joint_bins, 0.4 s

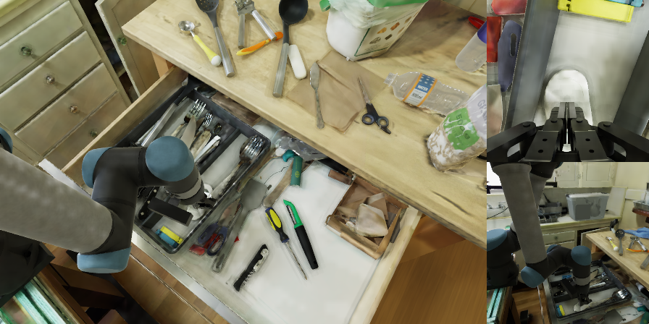R joints -229 -61 141 -172 -87 115, 362 -187 -152, 6 2 -100, -29 96 0, 1. Camera 232 -451 612, 35 29 -89, 64 -76 1

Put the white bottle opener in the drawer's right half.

128 131 127 125 128 128 0
